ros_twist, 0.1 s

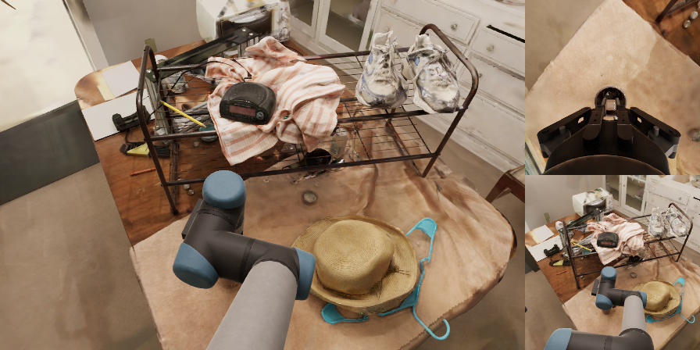R 417 277 114, -1 8 -100, 96 26 1, 17. Camera 150 8 872, 54 33 -77, 52 -85 0

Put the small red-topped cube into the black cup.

twist: {linear: {x: 0.002, y: 0.004, z: -0.052}, angular: {x: 0.00, y: 0.00, z: 0.00}}
gripper: {position: 0.000}
